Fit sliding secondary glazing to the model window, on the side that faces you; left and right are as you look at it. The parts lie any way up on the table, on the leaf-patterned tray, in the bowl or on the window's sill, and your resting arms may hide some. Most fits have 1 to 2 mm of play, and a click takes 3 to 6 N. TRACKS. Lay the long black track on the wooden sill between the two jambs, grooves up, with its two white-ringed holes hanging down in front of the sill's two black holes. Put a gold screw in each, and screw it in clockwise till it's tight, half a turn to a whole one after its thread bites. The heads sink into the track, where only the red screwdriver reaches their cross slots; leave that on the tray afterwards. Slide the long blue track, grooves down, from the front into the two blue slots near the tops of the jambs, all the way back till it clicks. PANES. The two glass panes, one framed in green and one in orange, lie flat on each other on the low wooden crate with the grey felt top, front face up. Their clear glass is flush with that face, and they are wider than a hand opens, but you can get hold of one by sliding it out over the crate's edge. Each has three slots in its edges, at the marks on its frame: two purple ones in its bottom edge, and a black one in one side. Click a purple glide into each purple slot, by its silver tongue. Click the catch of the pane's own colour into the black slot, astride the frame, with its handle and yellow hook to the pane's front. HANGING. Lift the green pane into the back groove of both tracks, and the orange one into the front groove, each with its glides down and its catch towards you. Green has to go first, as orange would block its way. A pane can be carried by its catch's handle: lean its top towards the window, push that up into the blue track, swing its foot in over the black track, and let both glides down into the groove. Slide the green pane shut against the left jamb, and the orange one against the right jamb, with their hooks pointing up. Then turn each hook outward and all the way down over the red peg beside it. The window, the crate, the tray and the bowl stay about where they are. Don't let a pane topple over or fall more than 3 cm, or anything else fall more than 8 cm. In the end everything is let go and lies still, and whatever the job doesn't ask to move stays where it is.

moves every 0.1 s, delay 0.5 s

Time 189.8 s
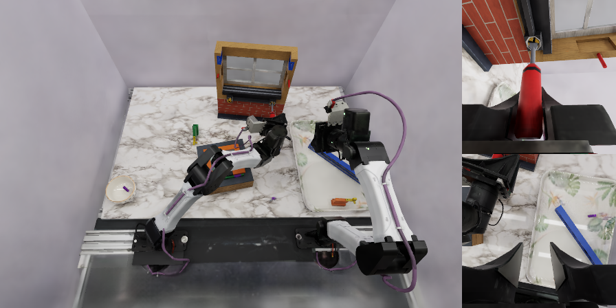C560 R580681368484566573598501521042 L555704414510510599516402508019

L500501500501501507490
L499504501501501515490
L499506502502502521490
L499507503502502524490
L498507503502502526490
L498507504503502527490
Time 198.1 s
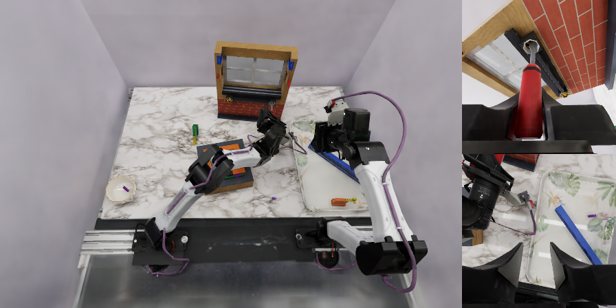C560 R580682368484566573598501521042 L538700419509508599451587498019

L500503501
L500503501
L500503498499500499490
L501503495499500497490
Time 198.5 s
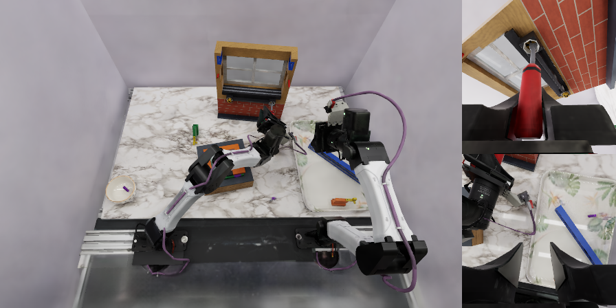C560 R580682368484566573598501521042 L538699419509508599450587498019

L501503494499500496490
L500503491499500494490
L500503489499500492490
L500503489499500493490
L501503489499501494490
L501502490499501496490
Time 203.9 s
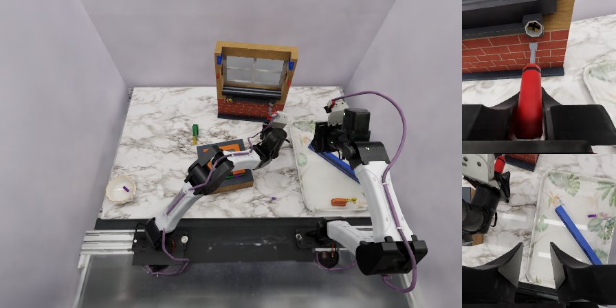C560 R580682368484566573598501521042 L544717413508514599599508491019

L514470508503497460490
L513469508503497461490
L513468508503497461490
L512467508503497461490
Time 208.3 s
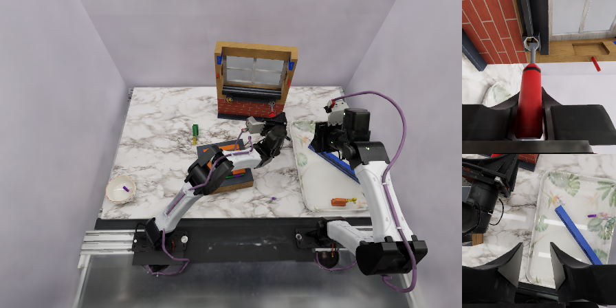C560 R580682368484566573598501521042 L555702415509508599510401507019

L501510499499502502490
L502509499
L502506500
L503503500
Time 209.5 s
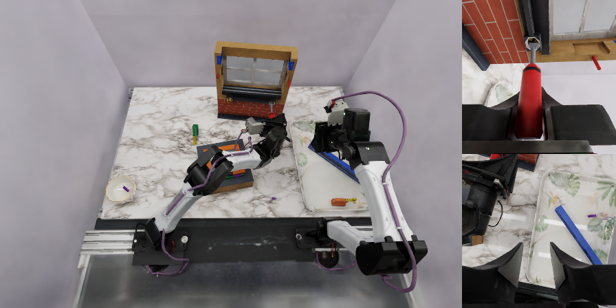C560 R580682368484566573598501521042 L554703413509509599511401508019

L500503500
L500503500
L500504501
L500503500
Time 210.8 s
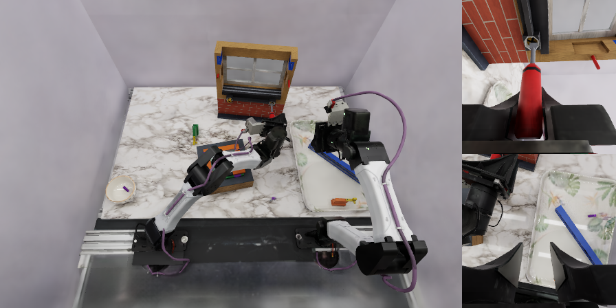C560 R580682368484566573598501521042 L554703414509508599511401507019

L501498501
L501497501
L501497500
L501498500
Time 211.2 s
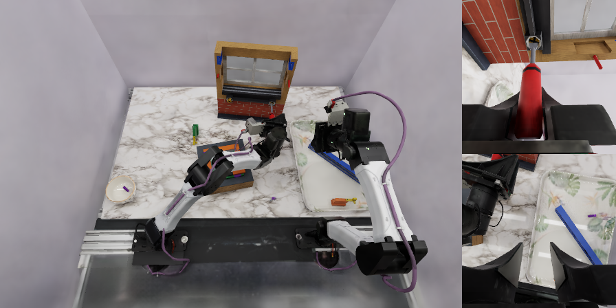C560 R580682368484566573598501521042 L554704414509508599512401507019

hold
hold
hold
hold
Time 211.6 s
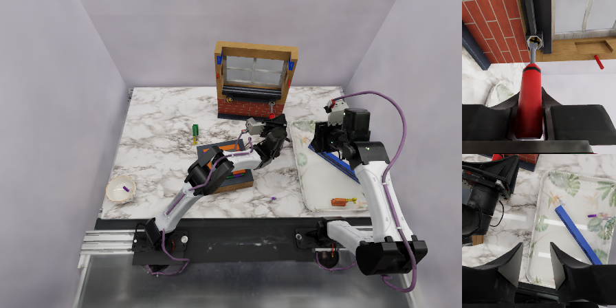C560 R580682368484566573598501521042 L554704414509508599511401507019

hold
L499501503
L498502505
L498502504
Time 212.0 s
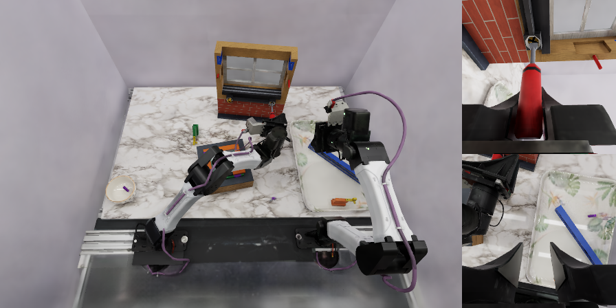C560 R580682368484566573598501521043 L555703414509508599511401507019

L499502503
L498501502
L498500503
L497501503
L497501502
L497501502
L497501502
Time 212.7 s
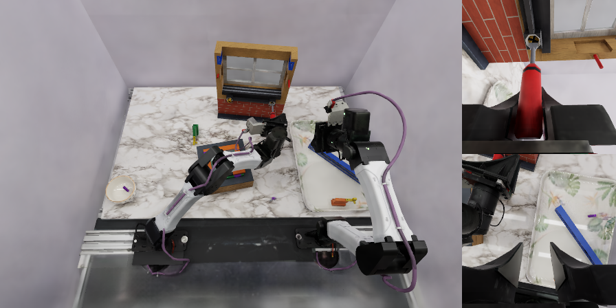C560 R580682368484566573598501521043 L555703414510508599511401507019

L497501502
L498501502
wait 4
L501501500
L501501501
L501501502
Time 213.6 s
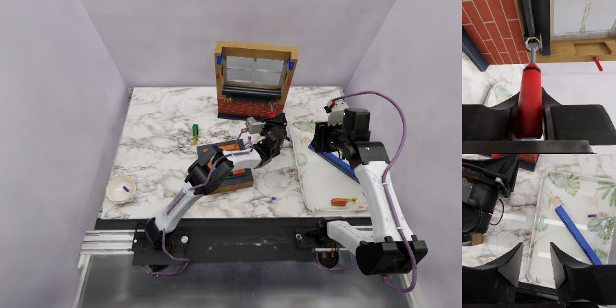C560 R580682368484566573598501521043 L554703415509508599511401507019

L501500503
L501500503
L500500503
L500499502
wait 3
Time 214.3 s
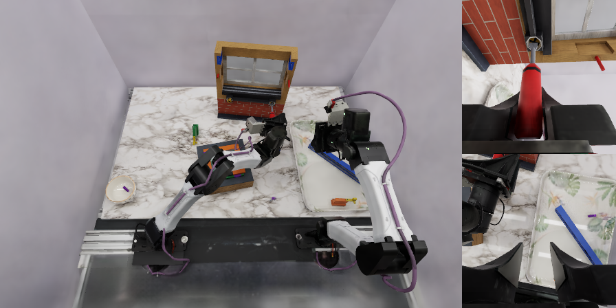C560 R580682368484566573598501521043 L555704415510508599511401507019

hold
hold
hold
hold
L500502500500500508490
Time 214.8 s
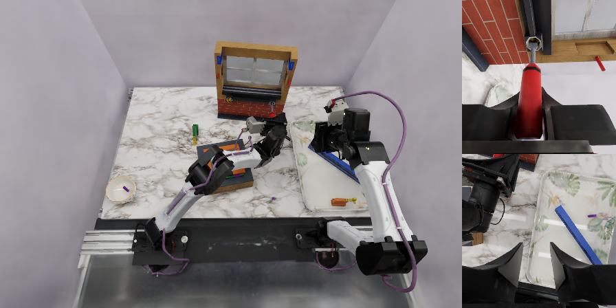C560 R580682368484566573598501521043 L555704415510508599511401507019

L500504500501500515490
L499507502502501521490
L499508503502501525490
L498510502502501527490
L497510502502502527490
L496510501502502528490
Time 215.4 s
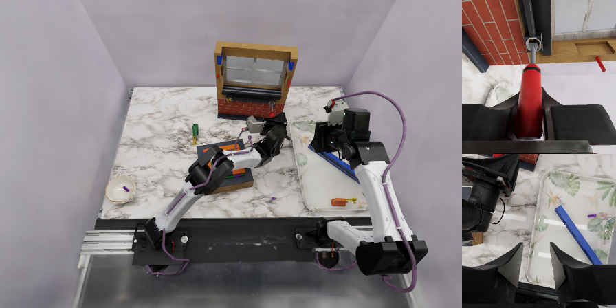C560 R580682368484566573598501521043 L555704416509508599514401507019

L496510501502502528490
L498506501501501514490
L500502500500501499490
L502498500499500487490
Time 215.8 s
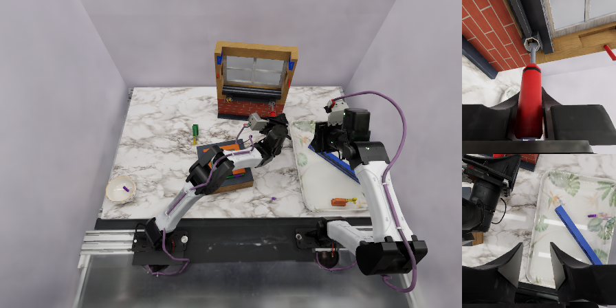C560 R580682368484566573598501521043 L555705416508508599535406505019

L502496500498500480490
L503495499497499475490
L502494500497499473490
L501498499498500486490
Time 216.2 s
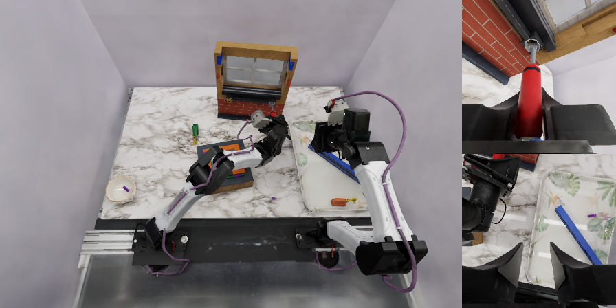C560 R580682368484566573598501521043 L554707416508508599553416503019

L499502499500500500490
L497506499501501512490
L496508499501502520490
L496509499502502524490
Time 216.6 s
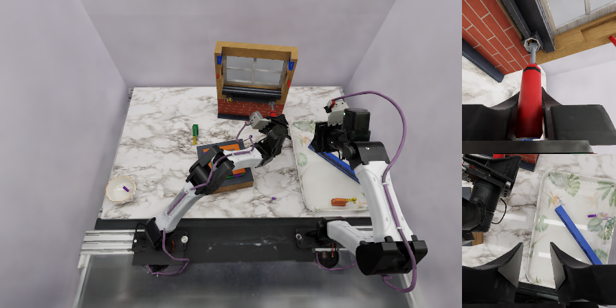C560 R580682368484566573598501521043 L555706416508508599541409504019

L495509501502502526490
L495509502502502527490
L495509504502502527490
L494509505502502528490
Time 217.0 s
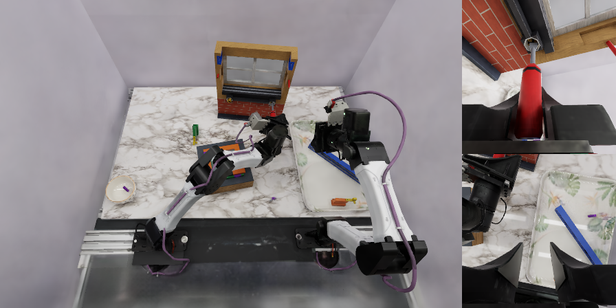C560 R580682368484566573598501521043 L555706416508508599539408504019

L494508505502502528490
L494507505502502528490
L493507504502502528490
L493506504502502528490
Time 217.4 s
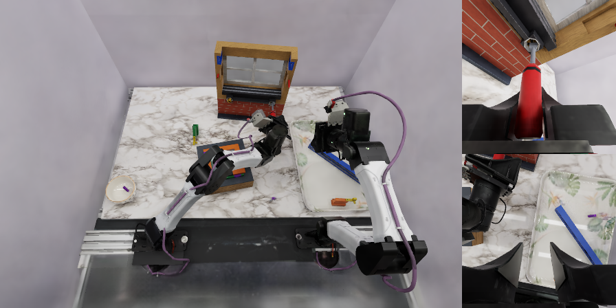C560 R580682368484566573598501521043 L554708416508508599559420502019

L493506503502503528490
L494504503502502520490
L496503502501502513490
L498502502501502506490
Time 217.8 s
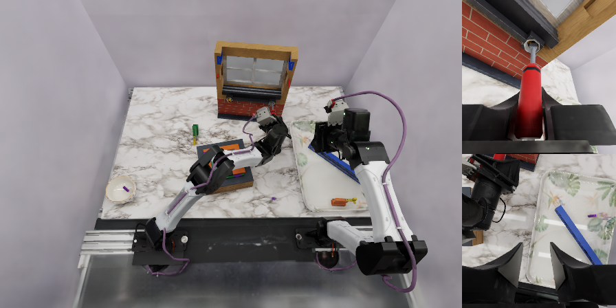C560 R580682368484566573598501521043 L552710417508509599578437499019

L499502502
L500500500500500500490
L500500500500500500490
hold
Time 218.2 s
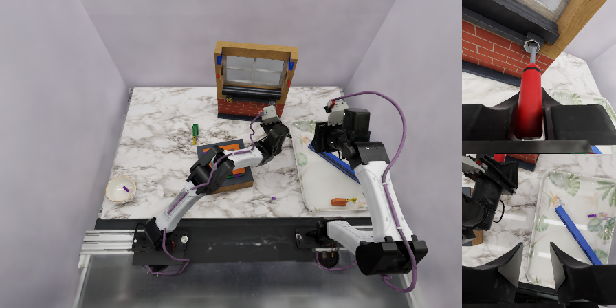C560 R580682368484566573598501521043 L551711417507509599590457497019

hold
hold
hold
hold
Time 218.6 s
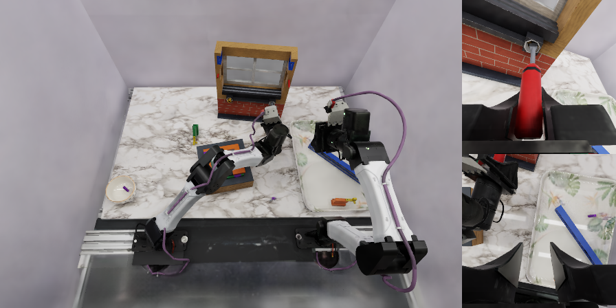C560 R580682368484566573598501521043 L550711417507509599592461497019

hold
L498501501501501508490
L496502502501501516490
L493503502502502524490
L492503502502502528490
L491502502502502530490
L491501502502503531490
L491501502502503531490
L491500502502503532490
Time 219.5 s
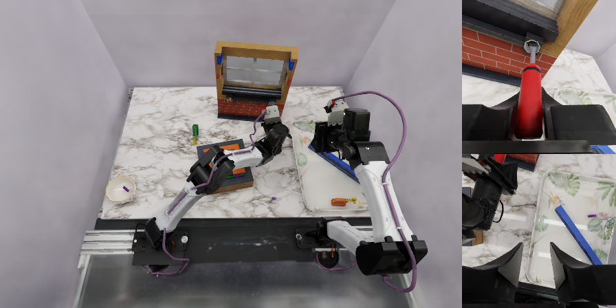C560 R580682368484566573598501521043 L550711417507509599595468496019

L491499503503503532490
L500500500500500500490
L500500500500500500490
L501500500500500496490
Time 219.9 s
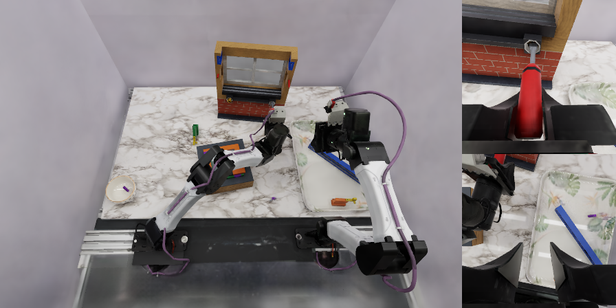C560 R580682368484566573598501521043 L547712417507509599600494494019

hold
hold
L502500494500500497490
L503500489499500494490
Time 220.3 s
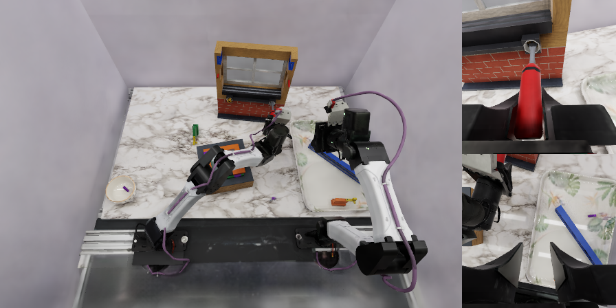C560 R580682368484566573598501521043 L546712417507509599599512492020

L502500483499500493490
L502499478499500492490
L494494467499500494490
L487487458499500496490
L469469459500500495490
L453445467503499492490
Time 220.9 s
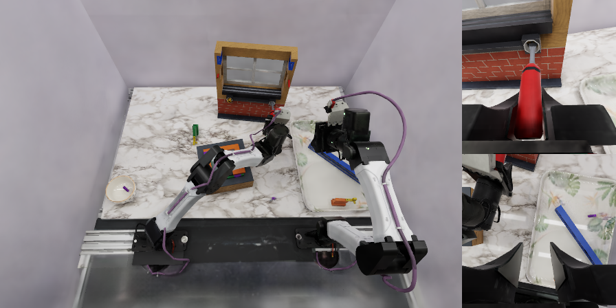C560 R580682368484566573598501521043 L546712417507508599599509492020

L462438481505498488490
L464439492507498486490
L465455497506499488490
L457477493503500493490
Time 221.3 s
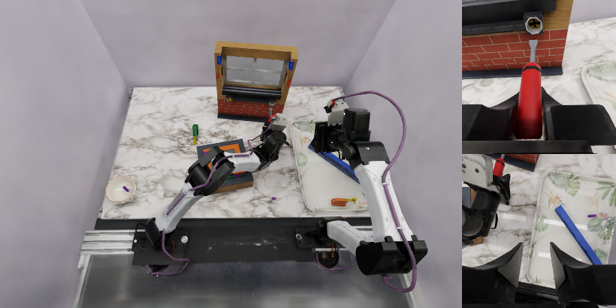C560 R580682368484566573598501521043 L543718410509513599599510490020

L465483494502500495490
L467482500503501493490
L468484505505502492490
L461491507504502492490
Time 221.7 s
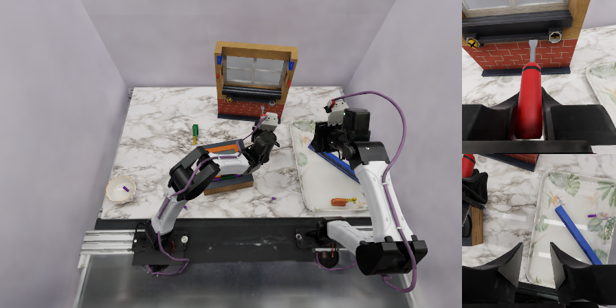C560 R580682368484566573598501521043 L532705404509511599599506491020

L468491506504501493490
L472491507505502493490
L479488506506503492490
L480490506506503493490
